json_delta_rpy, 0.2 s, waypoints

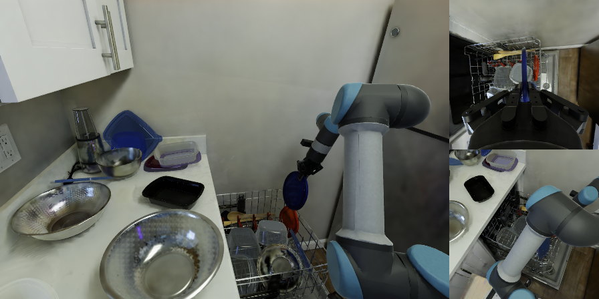R 565 -67 1, 18 24 -96, -8 -96 -25, 13. Camera -174 526 534, 88 -25 -41, -27 -96 1

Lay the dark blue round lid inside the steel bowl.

{"arm": {"position": {"x": -53.7, "y": 62.9, "z": 66.2}, "rotation": {"roll": 9.8, "pitch": 1.2, "yaw": 1.6}, "grip": 0.00}}
